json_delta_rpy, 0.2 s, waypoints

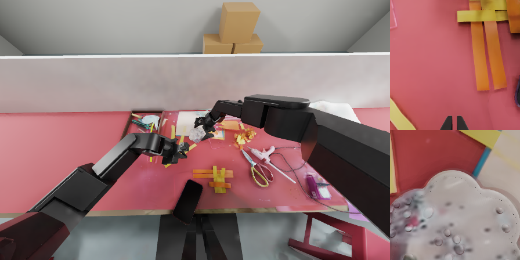R 530 -2 20, -27 57 -78, 90 43 1, 96. L 354 73 124, -6 -64 -77, -100 9 1, 3. Base. Camera 217 26 617, 49 0 -87, -1 -100 0

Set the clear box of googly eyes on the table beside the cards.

{"right": {"position": {"x": -1.9, "y": -3.6, "z": 9.1}, "rotation": {"roll": -0.5, "pitch": 0.2, "yaw": -1.5}, "grip": 0.89}, "left": {"position": {"x": 0.1, "y": 0.1, "z": -0.1}}}
